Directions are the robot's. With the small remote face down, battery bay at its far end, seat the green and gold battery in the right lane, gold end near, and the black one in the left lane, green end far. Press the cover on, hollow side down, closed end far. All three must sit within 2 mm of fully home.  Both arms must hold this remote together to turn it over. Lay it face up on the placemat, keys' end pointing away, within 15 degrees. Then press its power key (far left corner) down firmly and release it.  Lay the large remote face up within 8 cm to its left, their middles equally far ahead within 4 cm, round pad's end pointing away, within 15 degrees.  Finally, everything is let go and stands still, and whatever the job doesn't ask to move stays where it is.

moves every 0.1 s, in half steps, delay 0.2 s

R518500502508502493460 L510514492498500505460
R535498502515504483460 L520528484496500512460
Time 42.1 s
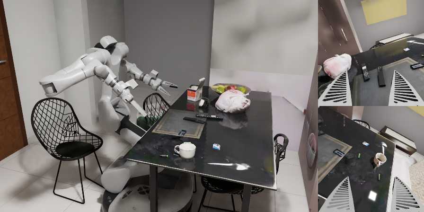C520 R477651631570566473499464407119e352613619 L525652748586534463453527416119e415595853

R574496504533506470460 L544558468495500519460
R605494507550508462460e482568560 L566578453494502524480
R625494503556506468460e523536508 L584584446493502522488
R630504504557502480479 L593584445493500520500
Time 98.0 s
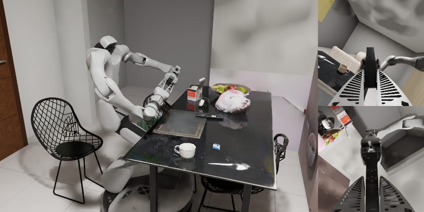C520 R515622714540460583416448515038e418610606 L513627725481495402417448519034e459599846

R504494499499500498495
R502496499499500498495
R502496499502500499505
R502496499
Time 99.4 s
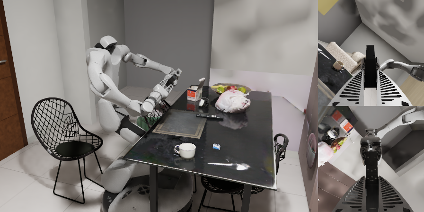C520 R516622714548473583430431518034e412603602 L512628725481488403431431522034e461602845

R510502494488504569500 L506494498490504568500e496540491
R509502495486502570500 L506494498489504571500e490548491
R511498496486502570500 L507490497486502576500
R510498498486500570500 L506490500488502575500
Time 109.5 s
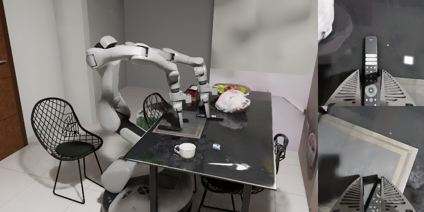C520 R534693692518598499509498400049e467573638 L590697741519598495477500403059e515581790

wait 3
R498504501
R498508501
R498510501 L500506500
R500510500 L500514500
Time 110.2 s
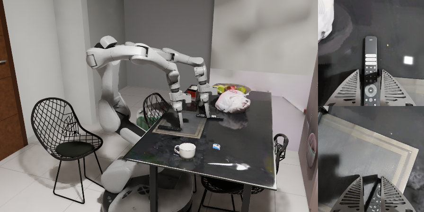C520 R534693692518598499510498401049e467573638 L590697741519598495477500403059e515581790

R500510500e498522494 L501514502502500499470
R499508498e498522494 L501508504502500499470e503488490
R496508495 L502504506502500499486e502484493
R500500500 L500500500
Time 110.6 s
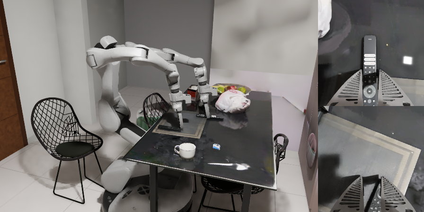C520 R534695693518598500510498401049e467575638 L589698740519598495478499403038e515581790

R500500500 L500500500
hold
L501498502500500500505
hold
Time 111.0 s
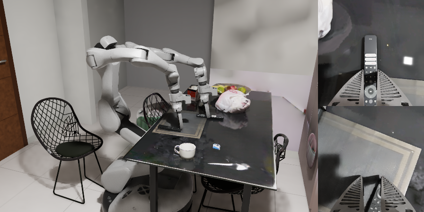C520 R534695693518598500510498401049e467576638 L590698740519598495478499402034e515581790

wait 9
R499502498
R499504498
R499506498
R499506498
R499506498
R497506499
R497506499
R497506499
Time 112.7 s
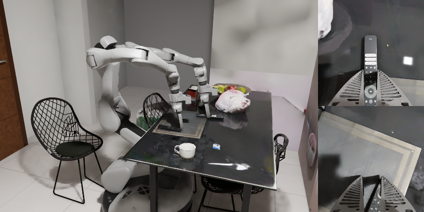C520 R534695693518598500509498400049e467576638 L590698740519598495478499402034e515581790

R497506497
R497506497
R497506499
R497506499
R497506499
R495506498
R495506498
R496506500
R496506500
R495506498
R495496498 L500482500
R496488500 L499466498
R495472498 L478446481497508499500
R499460496 L456436468497514499500
R490438474 L444448461500544500500e492456524
R479424450e464458445 L444462459500572500500e495458510
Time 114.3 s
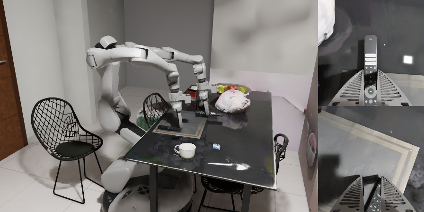C520 R533693692517599499509498400049e466575636 L586691739519598495474500403034e514578793

R468420422e445458425 L450466464498574501500
R459428404 L452480471499564503500
R459440400 L455492479501556504500
R459450400 L453496477500554504500e497470503
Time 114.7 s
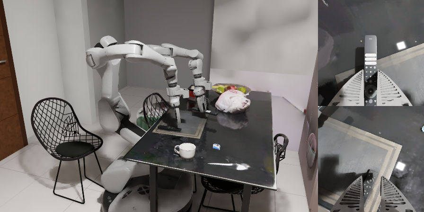C520 R528682683517599500509498400049e461568628 L578684733517598487439500421034e513572796

R469466430 L455492472499556503500e494454502
R481476456 L469478463496562500500
R490488480 L463474454494576500500
R495494493 L452478454496588500500
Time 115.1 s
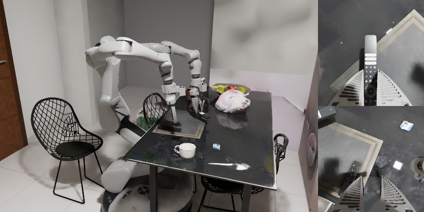C520 R521673665518598499509498400049e448563616 L568686731508598485413500451034e512568797

L447478452496596500500
L445482452496600501500
L442488454496602501500
L441492458498602501500e509504467
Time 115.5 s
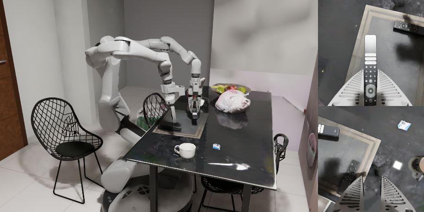C520 R520671663518598500509498400049e446562614 L558683724496598482401499517034e512561795

L439498463501600502500
L435504465501600502500
L434508463499602503500
Re500488504 L434508463500602504500
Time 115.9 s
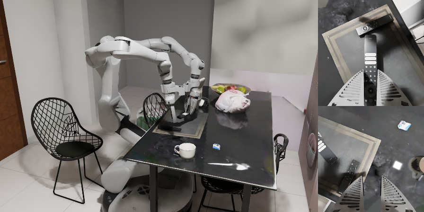C520 R519671663518598499509498400049e446562614 L548682717485598489436499577034e513561787

Re500486504 L433514464501602504500e503512400
R507496502 L429518461501602502500e495510393
L429522459500582500500
L427530460501562502500
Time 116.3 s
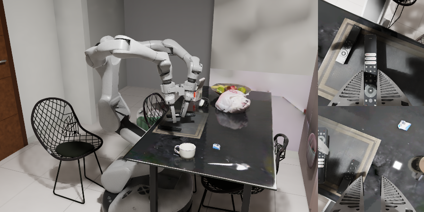C520 R519671663518598499510498401049e446560614 L536684710480598502502499600034e515565772

L446540471501532502500
L466546483501512502500e491504459
L485542495e491498465
L499524492
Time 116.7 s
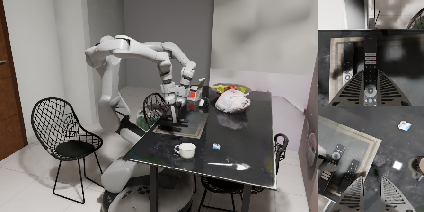C520 R519671663518598500510498401049e446560615 L525691704482598509537498593034e513568759

L499512496
L497506503
L497508503
L497516503
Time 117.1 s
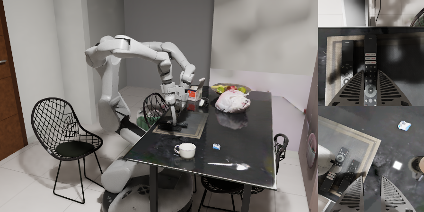C520 R519671663518598499510498400049e446560615 L524696703482598509537499593034e512568755

L497512503e494492483
L497504503e494488485
L499494496500500500516
L496496500500500500516
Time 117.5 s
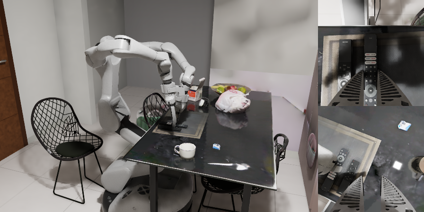C520 R519671663518598499510498400049e446560615 L524698703482598509537498593034e512569753

L496498501500500500512
hold
hold
hold
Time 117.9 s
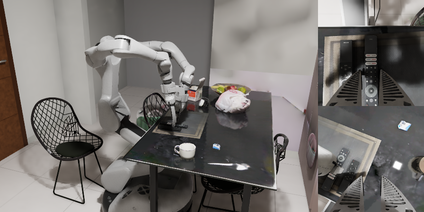C520 R519671663518598499510498400049e446560615 L524698703482598509538498593048e511568753

hold
L499488498
L499476498
L501444504
L503418507e488436509
L514412520e486426514
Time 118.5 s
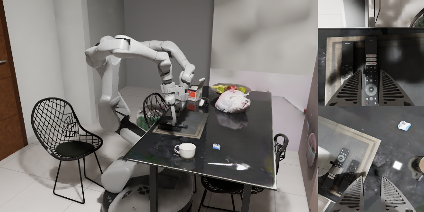C520 R519671663518598499510498400049e446560615 L523694703482598509537498593049e511565754

L522412530
L515436528
L512462525
L504482516e490478495
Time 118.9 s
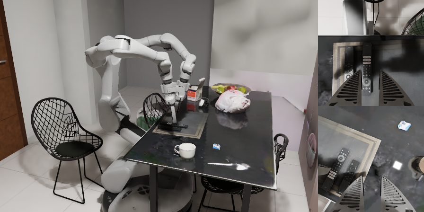C520 R519671663518598499510498400049e446560615 L525679707482598509537498593049e509553757

L500494506e491486488
L500492496
L497496497
L497498497
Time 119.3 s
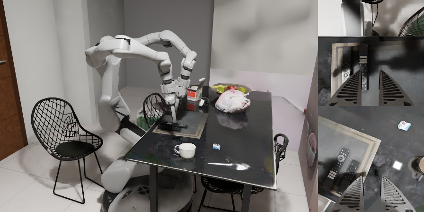C520 R519671663518598499510498400049e446560615 L527675710482598509536498593049e508550758

L497498497
hold
hold
hold
hold
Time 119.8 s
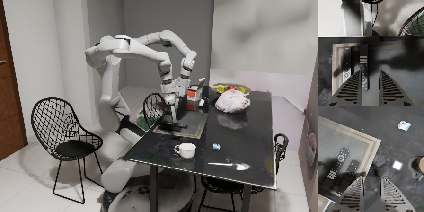C520 R519671663518598499510498400049e446560615 L527675710482598509537498593049e508549758

hold
hold
hold
hold
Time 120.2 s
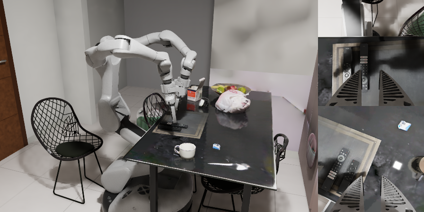C520 R519671663518598499510498400049e446560615 L527675710482598509537498593049e508549758

hold
hold
hold
hold
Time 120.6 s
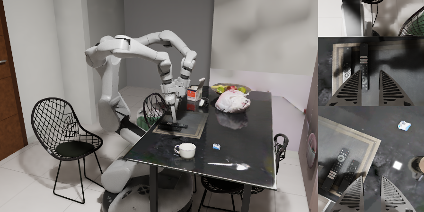C520 R519671663518598499510498400049e446560615 L527675710482598509537498593049e508549758

hold
hold
hold
hold
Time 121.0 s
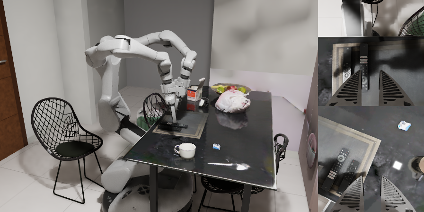C520 R519671663518598499510498400049e446560615 L527675710482598509537498593049e508549758

done
